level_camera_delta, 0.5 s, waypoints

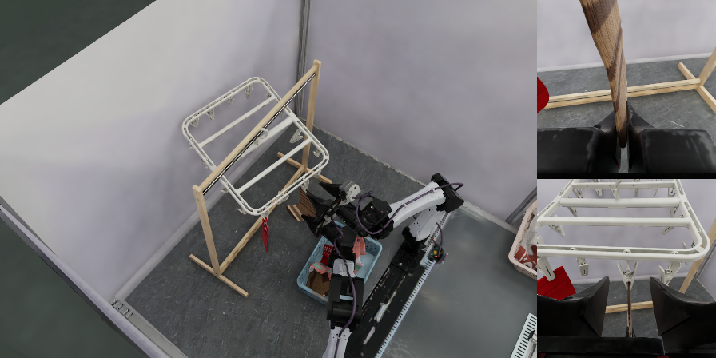R 148 1153 741, -70 -21 68, 70 -4 71, 54. L 129 1374 776, -72 -7 69, 69 2 72, 4. Camera 1563, 0 83 56, 100 0 0

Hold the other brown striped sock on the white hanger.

R484506517500500500501 L500500500500500500496
